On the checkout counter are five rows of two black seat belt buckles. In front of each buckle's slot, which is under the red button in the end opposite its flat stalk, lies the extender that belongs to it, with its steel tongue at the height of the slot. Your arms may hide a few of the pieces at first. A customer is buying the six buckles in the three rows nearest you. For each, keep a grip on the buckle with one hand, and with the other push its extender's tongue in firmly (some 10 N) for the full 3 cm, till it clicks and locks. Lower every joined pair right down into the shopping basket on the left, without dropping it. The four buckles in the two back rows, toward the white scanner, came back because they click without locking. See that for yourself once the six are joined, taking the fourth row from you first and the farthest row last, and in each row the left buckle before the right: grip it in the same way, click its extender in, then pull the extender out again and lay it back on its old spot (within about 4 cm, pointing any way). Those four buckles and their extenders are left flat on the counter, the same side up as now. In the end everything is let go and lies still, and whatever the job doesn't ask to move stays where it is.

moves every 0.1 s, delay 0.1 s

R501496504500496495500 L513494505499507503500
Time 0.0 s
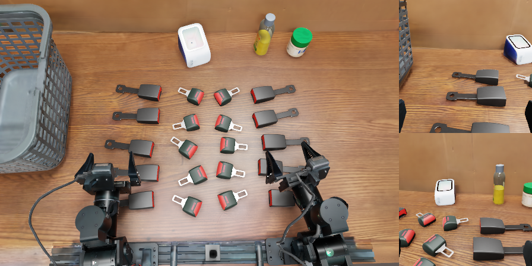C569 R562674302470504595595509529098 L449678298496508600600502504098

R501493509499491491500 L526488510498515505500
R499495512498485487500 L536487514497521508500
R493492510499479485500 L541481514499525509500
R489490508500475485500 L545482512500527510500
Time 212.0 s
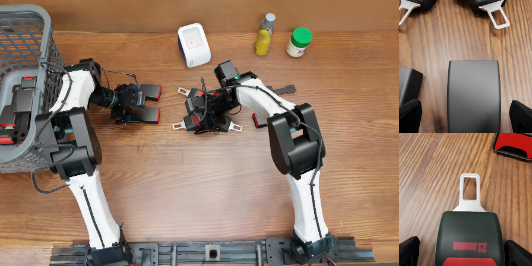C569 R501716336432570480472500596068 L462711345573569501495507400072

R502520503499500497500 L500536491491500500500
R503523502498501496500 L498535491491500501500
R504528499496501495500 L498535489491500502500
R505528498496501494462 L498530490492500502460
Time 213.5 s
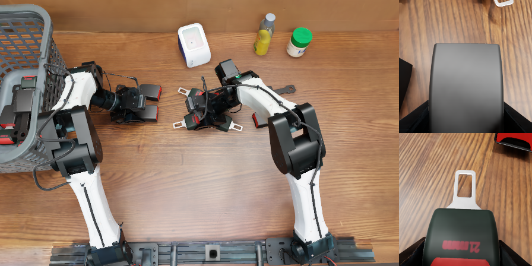C569 R501713338431570483472495596051 L461713345571571501494507400049

R496458485504502501490 L516440492509499493490
R497469478502503500490 L519458479504499492490
R502475471501505499490 L520469468502499492490
R503471466502506498490 L521469461501499492490
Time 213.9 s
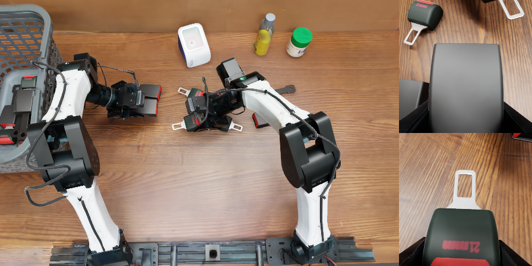C569 R502704330431571484473495596051 L463700341571570505494513401049

R499468479504505500490 L518466475504499492490
R500471479504506500490 L517467476505499492490
R503477475503507499490 L516471471504498491490
R506479467502508498490 L517474461502498490490
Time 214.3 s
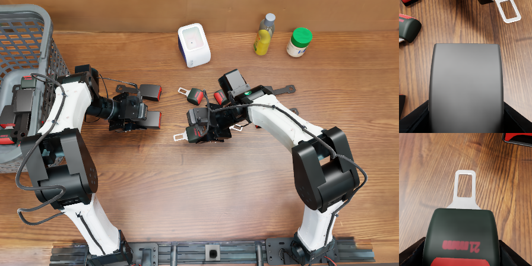C569 R504700320432572487477496597051 L466697330572570504493512401049

R502478477503507499490 L515474471503498491490
R503478478503507499490 L514475472504498491490
R504481475502508499490 L514477469503498491490
R506482468502508498490 L514479461502498491490
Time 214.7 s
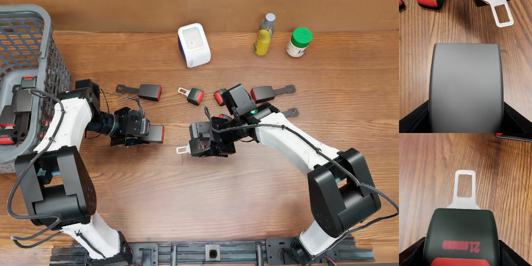C569 R507698309434575489482498598051 L469695318573568503494511401049

R503482478503507500490 L513479471503498492490
R503482479503507500490 L513480471503499492490
R504485477502508499490 L513481468502498491490
R505484470501508498490 L515482461500498491490
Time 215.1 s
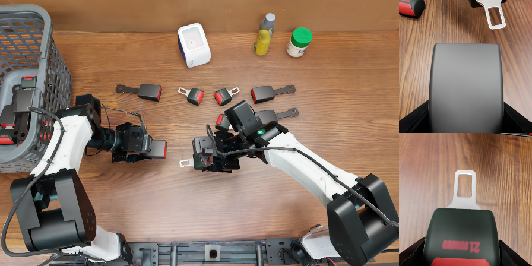C569 R509696298436577492486499599051 L471694306574568502494509401049

R502484481502507500490 L513482470501498491490
R504485480502508499490 L513483471501498491490
R506488474501508498490 L513484467501498491490
R508487467501509497490 L515485460500498491490
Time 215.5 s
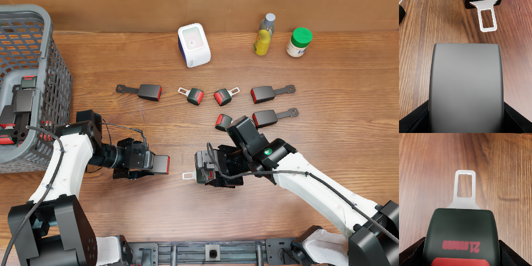C569 R511695288439579494491501600051 L474693294575567500494507400049

R506488477501508498490 L513485471501497491490
R505489482501509499490 L512486475501497491490
R504491485501508499490 L512487477501497491490
R504490484501508499490 L513487476500497491490
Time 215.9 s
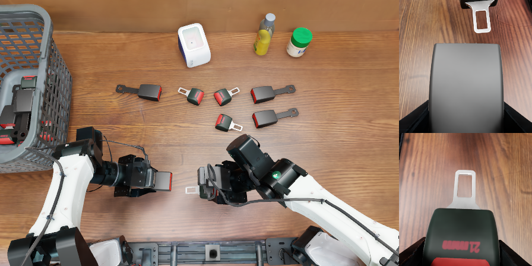C569 R514693278441581496495502600051 L476692283575566499494506400049

R502489488502507500490 L512487480501497492490
R501491491502507500490 L511488485500497492490
R498489498502506501490 L510491491499498493490
R495488503502505503490 L508493496498498493490
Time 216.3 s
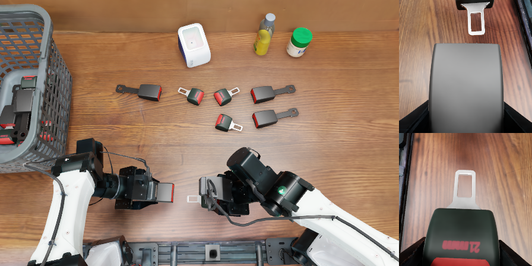C569 R514692272442582498499502600051 L477691277575566499494506400049

R493486505503504504490 L508495497498498494490
R491484505504502505490 L507496497497498494490
R489482506504502506490 L507497497497498495490
R488479508505502507490 L507498498496498496490
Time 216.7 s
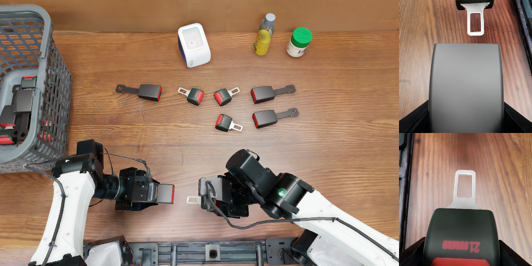C569 R514692272443582498501504600051 L477691276575566499494505400049

R489480508505502506490 L507498498496498496490
R490481507505501506490 L507497498497498495490
R490481507505501506490 L506496498497498494490
R490481507505501505490 L507496498497498494490
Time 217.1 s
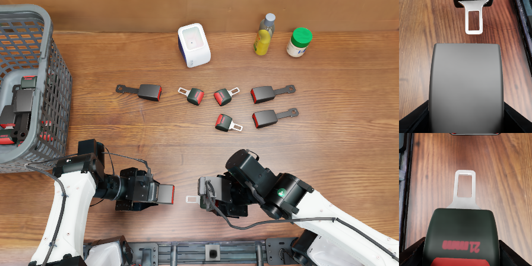C569 R514692272442581498502504600051 L477692276574567498494504400049

R491481507505501505490 L507495498498498494490
R491481507505501505490 L507495498498498494490
R492483507504501505490 L506495499498498494490
R494487505503501504490 L505495500499498495490
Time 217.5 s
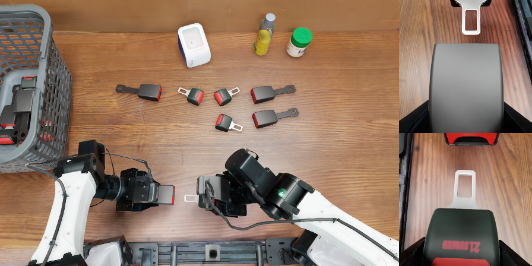C569 R512689273440580500502502600051 L478692276575566498494503400049

R497493503 L504496500499498497490
R499497501 L502498500
hold
hold
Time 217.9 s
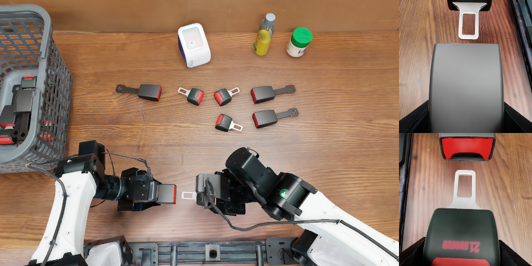C569 R511687273438579501502500600051 L479691276578563498496502400049

hold
hold
R498499499 L502500498500502500490
R496498497 L504500496500503500490
R496498496499500501490 L505500496500504500490
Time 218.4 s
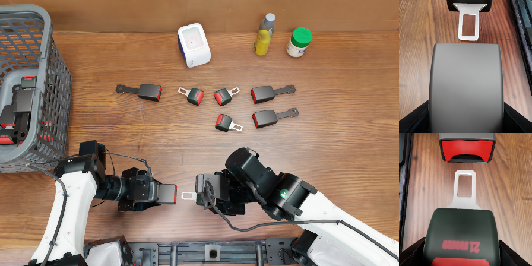C569 R511687273438579501502500600051 L479691276578563498495502400049

R496499497 L504500496500503500490
R498500499 L502499498
hold
hold
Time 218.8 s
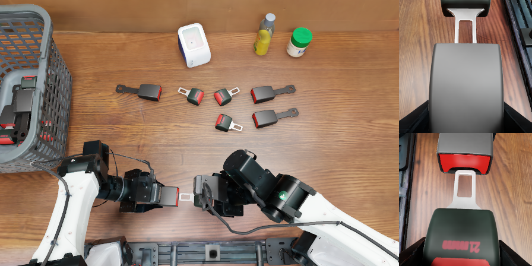C569 R510686272437578501502500600051 L481691274578563495493501400049

hold
R499501497498501500490 L503499499499501500490
R498501495497501500490 L505499498
R497501493496502500490 L506498497497502500490
R497501493495502500490 L506498496497501499490
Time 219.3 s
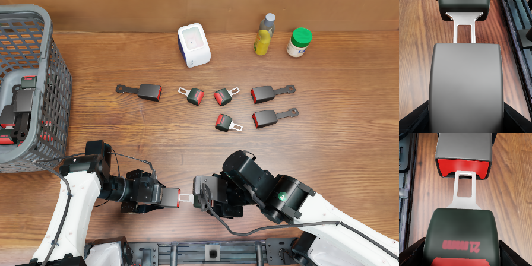C569 R509686271437578500503502600051 L482691274578562493491500400049

R497500493495502501490 L509496496497501498490
R496499493495502501490 L511494496496501497490
R492495490494501504490 L516489496496501492490
R488492489494500506490 L520483496495500488490
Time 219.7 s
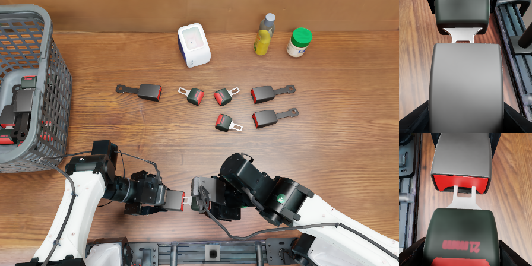C569 R508686269437577498505506600051 L485690272579561488488496401049

R487488492496499507490 L521479498496499485490
R483483492497496510490 L524473500497499481490
R480478492498494512490 L525468501498498477490
R476473492499493514490 L528462502499498473490
